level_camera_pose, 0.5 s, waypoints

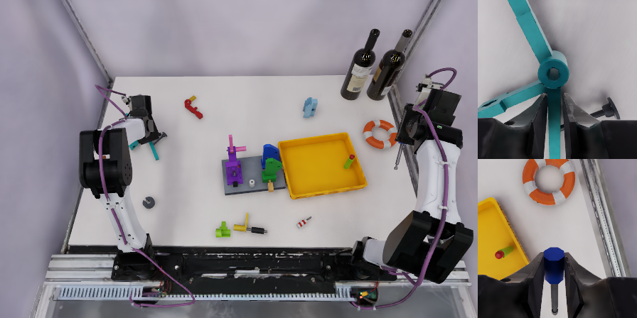R 447 749 495, 24 70 67, 95 -4 -31, 20. L -353 950 627, -29 80 53, 90 4 43, 12. Camera 970, -2 87 49, 100 3 0
R612687374524570567595496469020 L412737407471580553590504543012

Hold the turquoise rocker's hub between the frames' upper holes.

R612687374524570567595496469000 L414720405472580553591504542000
